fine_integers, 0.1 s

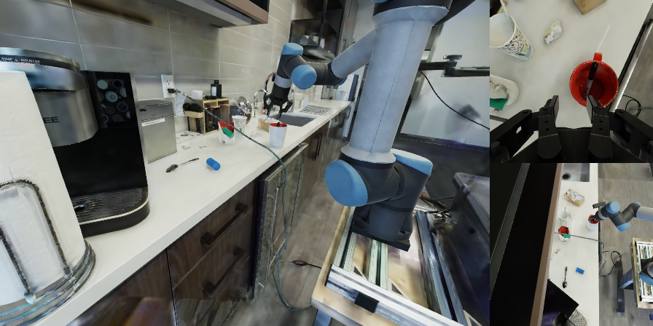R 498 -266 170, 30 -31 -90, -88 -45 -14, 39. Camera 108 650 334, 46 -79 -40, -85 -52 5
49802,-26631,17034,25080,-15903,6506,3919

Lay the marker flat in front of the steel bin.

47755,-30270,16253,24888,-15195,7298,3933
